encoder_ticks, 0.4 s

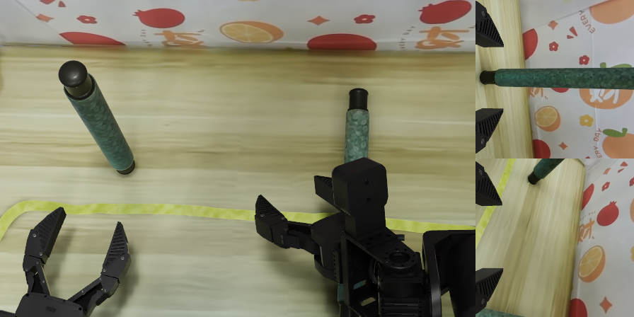R joints -101 -60 133 -149 -108 -16 -55, 372 -72 135, 60 36 -72, 28 -93 -23, 79. L joints 46 27 4 -132 19 1 -5, 371 195 103, 92 -33 -20, -34 -94 0, 77. Camera 169 16 1021, 28 -3 -96, -10 -100 0
897,1365,3565,358,818,1871,1424,79,2569,2352,2098,545,2264,2055,1992,77

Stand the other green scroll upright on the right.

834,1323,3470,428,462,2023,1388,71,2569,2353,2099,544,2264,2054,1992,78
